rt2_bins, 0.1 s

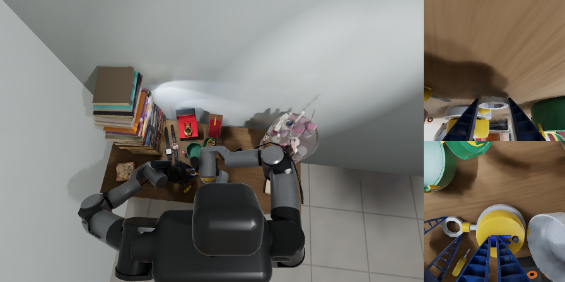R 284 25 63, 3 3 -100, -26 -97 -3, 7. L 302 104 16, 17 -53 -83, 95 31 -1, 39. Camera 70 10 1239, 32 -1 -95, 1 -100 1

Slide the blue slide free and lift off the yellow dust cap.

0 128 127 129 130 127 127 255 128 128 128 128 128 128 188
